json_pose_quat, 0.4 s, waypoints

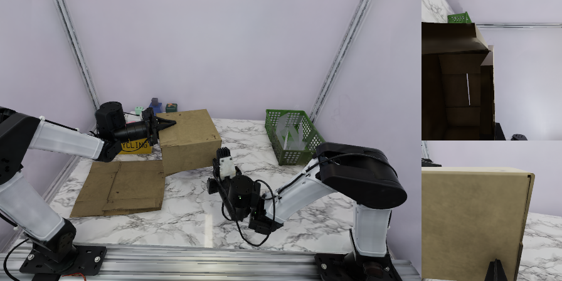R 248 1 165, 93 36 0, 36 -93 0, 0. L 346 147 242, 43 -90 -1, 2 0 100, 2. Camera -207 31 640, 77 -2 -64, 1 -100 5
{"right": {"position": [0.248, 0.001, 0.165], "rotation": [0.127, -0.694, -0.130, -0.696], "gripper": 0.000}, "left": {"position": [0.346, 0.147, 0.242], "rotation": [0.689, 0.691, 0.161, 0.148], "gripper": 0.002}}

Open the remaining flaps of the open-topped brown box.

{"right": {"position": [0.291, 0.018, 0.166], "rotation": [0.122, -0.697, -0.135, -0.694]}, "left": {"position": [0.346, 0.147, 0.241], "rotation": [0.688, 0.693, 0.162, 0.142], "gripper": 0.000}}
